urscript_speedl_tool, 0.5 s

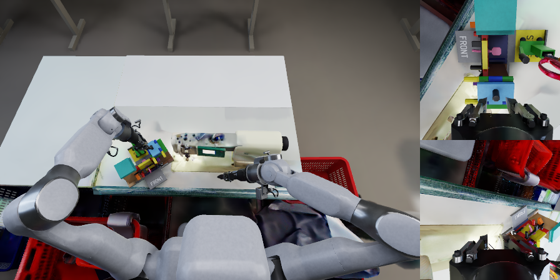R 29 963 286, -61 77 18, -78 -55 -29, 21. L -309 953 434, 21 97 15, -56 0 83, 33. Camera 1171, -2 90 44, 100 2 0

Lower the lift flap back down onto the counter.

speedl(in_tool([0.000, 0.000, 0.000, 0.00, 0.00, 0.00]), a=5) # right
rq_move(193) # right
speedl(in_tool([-0.002, -0.001, 0.032, 0.00, 0.00, 0.00]), a=5) # left
rq_move(158) # left
